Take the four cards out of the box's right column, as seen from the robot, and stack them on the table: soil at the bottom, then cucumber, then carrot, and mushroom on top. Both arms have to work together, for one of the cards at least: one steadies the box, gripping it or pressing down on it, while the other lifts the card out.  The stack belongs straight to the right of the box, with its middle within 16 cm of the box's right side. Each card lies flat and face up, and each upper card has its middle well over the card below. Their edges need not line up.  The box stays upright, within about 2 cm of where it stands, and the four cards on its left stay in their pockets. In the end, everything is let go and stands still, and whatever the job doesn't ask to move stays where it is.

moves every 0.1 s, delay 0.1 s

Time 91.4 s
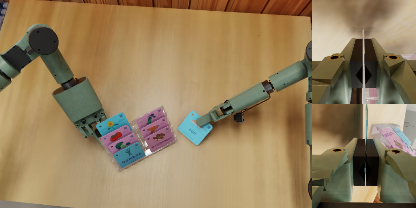C573 R526687290420549466465415460001e590650243 L455690276533572438589500546002e379627269

R502504502500500500511
R503503503500500500518
R504503504500500500510
R504503506500500500509
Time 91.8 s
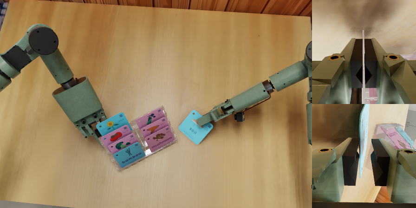C573 R527688291420549466465415460016e593650244 L455690276533572438589500546002e379627269

R505502507e512498507
R507498508e513497508
R509496510
R505491507505493500509
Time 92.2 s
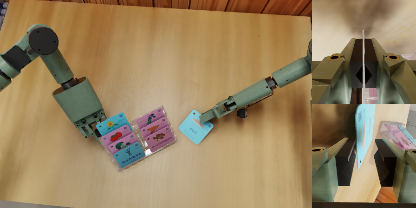C573 R530689295420549466465415460021e596649247 L455690276533572438589500546002e379627269

R501488502510487499509
R499487502511486498515
R498487503511485499510
R498488504511485499507
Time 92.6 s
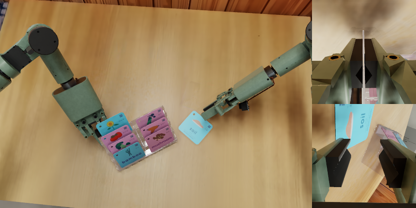C573 R530684296427555460473423443034e597643254 L455690276533572438589500546002e379627269

R497488505511485498500
R496488506511485498500
R496489507511485499500
R495490507511485499500
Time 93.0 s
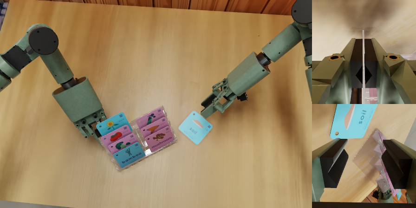C573 R528679298438564454487434426037e595634262 L455690276533572438589500546002e379627269

R494490507511485499500
R494490508511485498500
R494491509511485498500
R496494505506491499500
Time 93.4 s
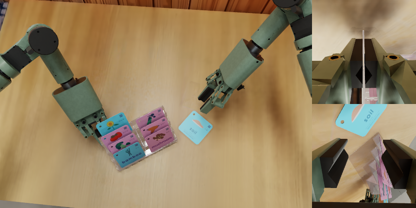C573 R527675301451573453504448415037e592625269 L455690276533572438589500546002e379627269

R499498501
R500500500
hold
hold
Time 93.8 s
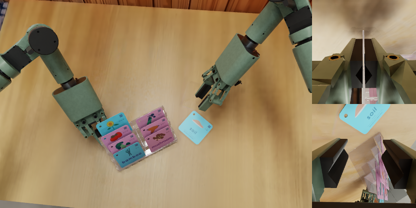C573 R525674302454575453508451413037e588620270 L455690276533572438589500546002e379627269

hold
R476491495505493500500e481490499
R426470483517476500500e438461496
R396453471527463498500e410437486
R418459473524469497500e427445481
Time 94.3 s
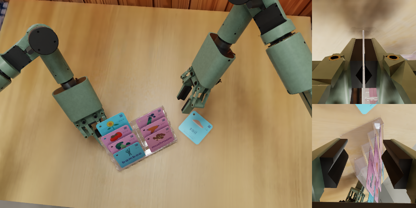C573 R506667297466583457528465411037e576612270 L455690276533572438589500546002e379627269

R465480487511486498500e468475489
R494496498502498500500
hold
hold
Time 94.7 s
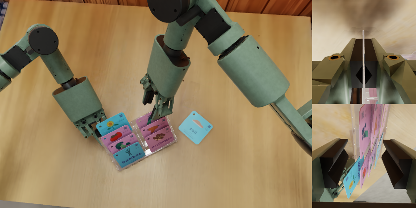C573 R491659292475590464545478413037e560600266 L455690276533572438589500546002e379627269

hold
hold
R500503498
R500506496
R501507496
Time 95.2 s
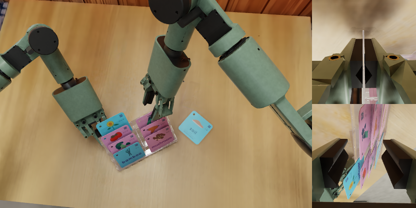C573 R491660292475590464545478413037e560601266 L455690276533572438589500546002e380627269

R501507496
R499510496e508504503
R497512495e509503504
R498512496
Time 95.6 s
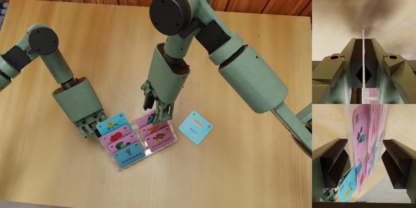C573 R491664290475590464545478413037e562604266 L455690276533572438589500546002e380627269

R498508497
R499505498
R501502497500500500491
R503500494500500500491e511505505
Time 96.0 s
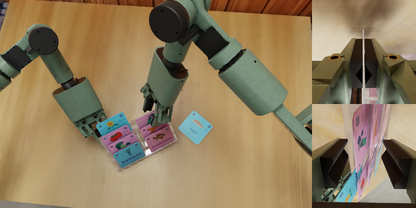C573 R490666289475590464545478413036e564606266 L455690276533572438589500546002e380627269

R504500494500500500483e513504506
R505501496500499500491
R502502499500500500486
R499502501500500500493
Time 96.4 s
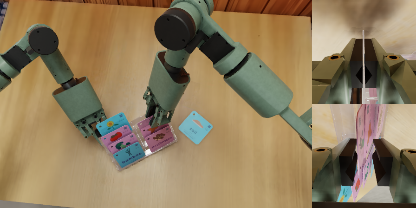C573 R491667287475590464545478413015e567608267 L455690276533572438589500546002e380627269

R499501501500500500487
R500500500500500500494e504497504
Re504497504
hold
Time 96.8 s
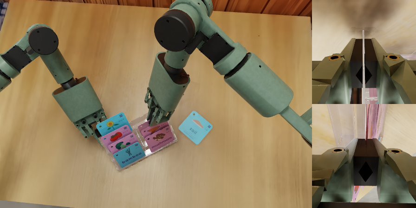C573 R492667287476590464545478414000e567608267 L455690276532572438589500546002e380627269

hold
hold
R499494502
R499488503
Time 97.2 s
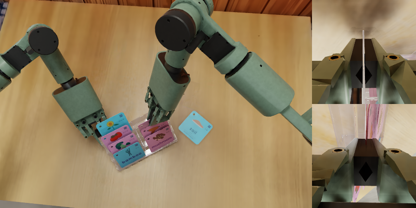C573 R492667287475590464545478413000e568607268 L455690276532572438589500546002e380627269

R498486503
R498487503
R498486503e502485507
R498486503e503484508
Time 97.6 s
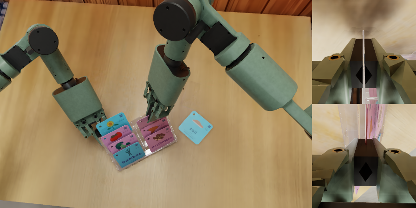C573 R491661288476590464545478413000e567603269 L455690276532572438589500546002e380627269

R498487504
R499487505
R498486503
R498486503
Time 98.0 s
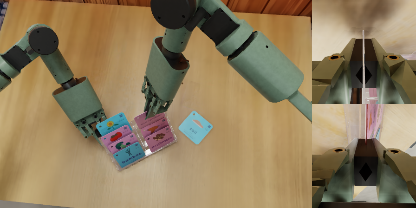C573 R490656290475590464545478413000e566597271 L455690276532572438589500546002e380627269

R498486503
R499492502
R500498501e504494503
Re504496503
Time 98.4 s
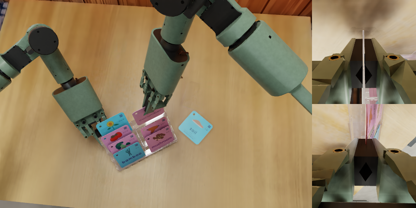C573 R490651291476590464545478413000e565593272 L455690276532572438589500546002e380627269

hold
hold
hold
R501501498e502504500
R506503495496502501500e505515499
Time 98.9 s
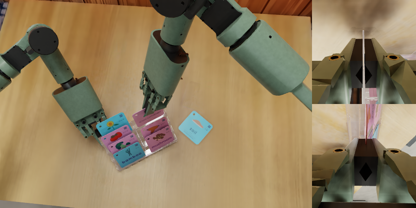C573 R490651291475590464545478414000e567594272 L455690276532572438589500546002e380627269

R515506494492505502500e510529497
R525510496491508502500e515541495
R535514500490511502500e519548491
R545518504489514502500e521551488
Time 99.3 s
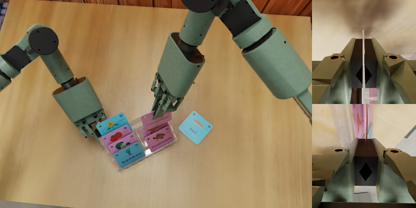C573 R497654289469585457538470413000e571605270 L455690276532572438589500546002e380627269

R550522505489516501500e522549485
R550523505491517499500e520542485
R544521502493514498500e517532487
R528514501495508499500e511519492
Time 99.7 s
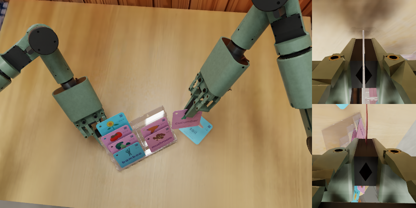C573 R518662291458578454518457411000e578623265 L455690276532572438589500546002e380627269

R511506500498503499500e504506498
R502501500
hold
hold
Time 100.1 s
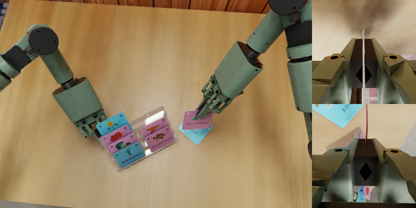C573 R524665291457578454512454412000e581628263 L455690276532572438589500546002e380627269

hold
R502505500495506501500
R504510500491512501500
R505513499489514501500
R504513499489514501500
R504513500490514501500
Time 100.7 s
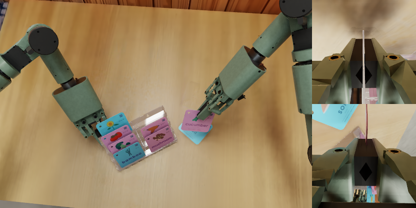C573 R524669291448571453499444417000e583632260 L455690276532572438589500546002e380627269

R504513500490515501500e514517490
R503513499491512501500e515516491
R504514500493510501500
R503513500493510501500
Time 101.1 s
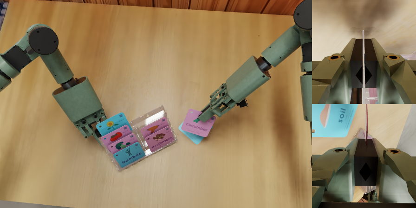C573 R526674291438564454484433428000e587638256 L455690276532572438589500546002e380627269

R502514499491511501500
R501514500490513501500
R501513500490514501500
R501513499490514501500e509516484
